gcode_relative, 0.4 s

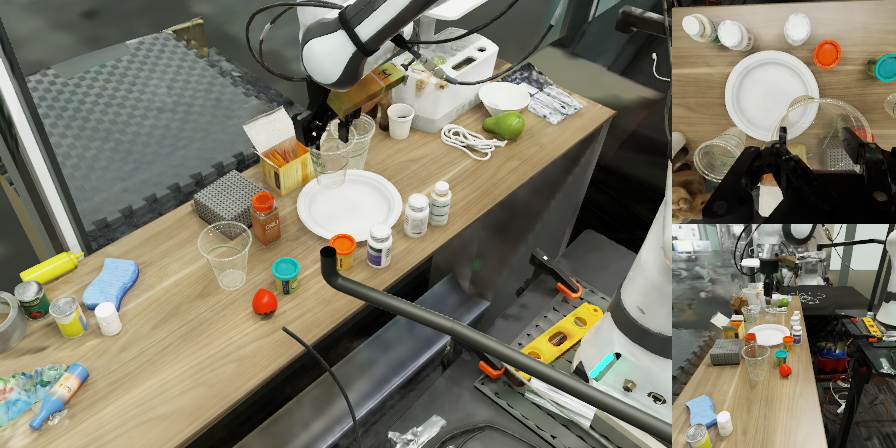R 585 77 216, 2 -4 -100, 2 100 -4, 57. Camera -88 680 912, 52 -48 -70, -68 -73 0

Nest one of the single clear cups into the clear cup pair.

G91 G1 X30.3 Y-46.6 Z1.8 A0.1 B0.2 C-0.2 S56.7
